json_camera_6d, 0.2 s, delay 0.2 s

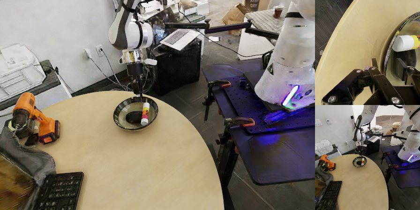R -84 -30 847, 14 96 23, -7 24 -97, 37. Camera 616, -12 -70 -70
{"arm": {"position": [-0.084, -0.030, 0.847], "rotation": [0.988, -0.116, -0.103, -0.073, 0.238, -0.969], "gripper": 0.037}}

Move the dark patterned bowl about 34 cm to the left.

{"arm": {"position": [-0.093, -0.023, 0.854], "rotation": [0.993, -0.085, -0.086, -0.065, 0.229, -0.971], "gripper": 0.038}}
